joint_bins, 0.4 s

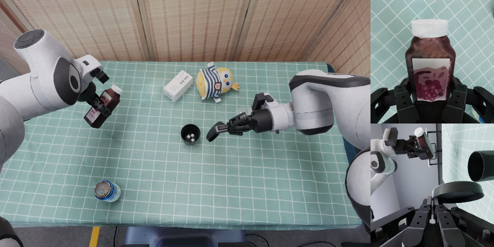R joints -26 31 10 -121 62 86 -102, 466 -142 185, -16 98 -9, -8 -10 -99, 3. L joints -11 13 16 -123 -15 132 15, 558 268 175, -2 -13 -99, -71 -69 10, 56. Camera 205 -24 865, 38 0 -92, -2 -100 -1

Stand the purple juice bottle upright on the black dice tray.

126 122 117 118 133 139 172 1 127 110 115 104 77 144 168 49
